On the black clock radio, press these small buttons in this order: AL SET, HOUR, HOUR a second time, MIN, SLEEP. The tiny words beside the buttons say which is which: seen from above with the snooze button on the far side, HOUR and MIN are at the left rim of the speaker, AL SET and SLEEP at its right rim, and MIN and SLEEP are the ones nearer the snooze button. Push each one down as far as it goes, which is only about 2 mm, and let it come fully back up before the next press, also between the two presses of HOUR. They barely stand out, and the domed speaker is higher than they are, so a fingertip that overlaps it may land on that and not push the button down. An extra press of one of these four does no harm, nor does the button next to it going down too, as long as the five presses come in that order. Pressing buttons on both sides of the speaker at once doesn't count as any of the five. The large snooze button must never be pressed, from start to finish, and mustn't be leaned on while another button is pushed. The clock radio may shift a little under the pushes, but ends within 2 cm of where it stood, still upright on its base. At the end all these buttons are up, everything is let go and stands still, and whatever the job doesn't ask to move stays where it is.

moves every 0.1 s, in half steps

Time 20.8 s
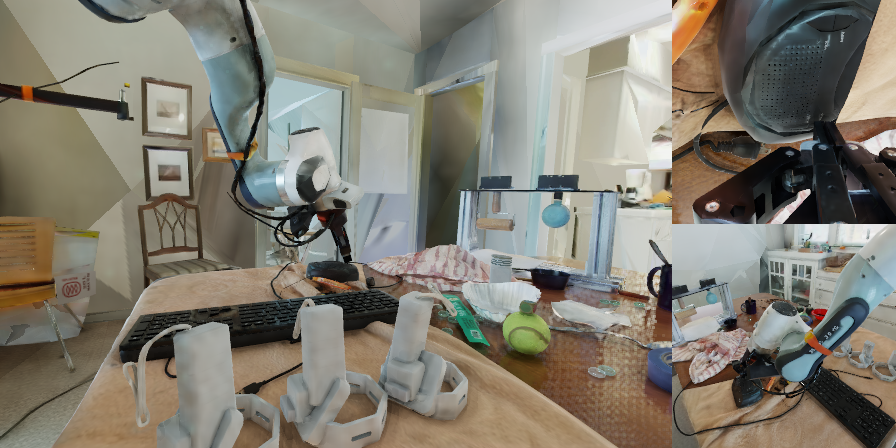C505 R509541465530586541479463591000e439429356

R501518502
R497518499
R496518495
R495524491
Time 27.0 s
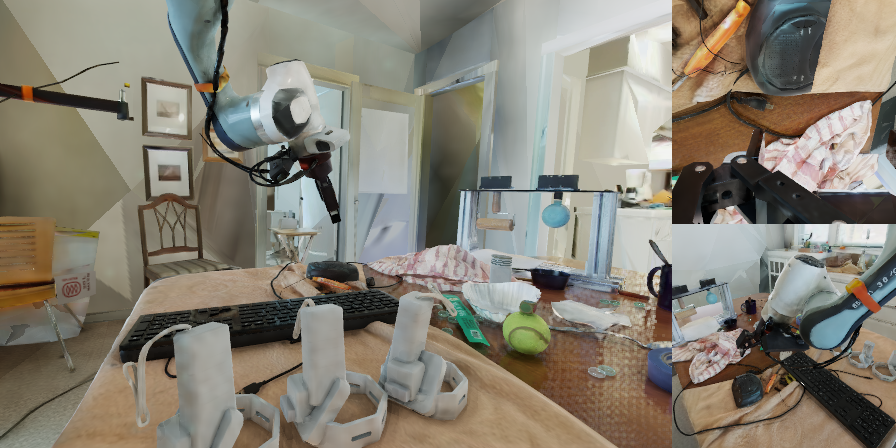C505 R500512452530587540480464591084e427406340

done
